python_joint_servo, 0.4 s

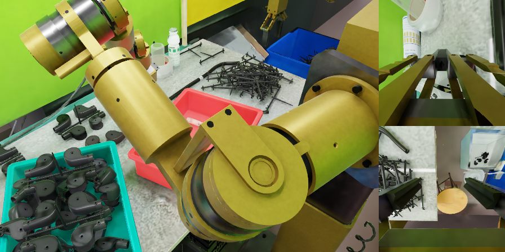R joints -35 37 74 -96 67 135 34, 424 -459 83, -2 1 -100, 2 -100 -1, 91. L joints -26 82 71 -73 20 -10 -112, 638 42 29, 47 -41 -78, -86 -1 -52, 0. Camera -78 635 670, 48 -56 -67, -76 -65 1
right.servo_j([-0.612, 0.652, 1.295, -1.672, 1.167, 2.358, 0.593])
right.gripper.move(0.091)
left.servo_j([-0.447, 1.433, 1.231, -1.274, 0.341, -0.176, -1.953])
left.gripper.move(0.000)

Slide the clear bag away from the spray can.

left.servo_j([-0.475, 1.419, 1.243, -1.327, 0.349, -0.161, -1.963])
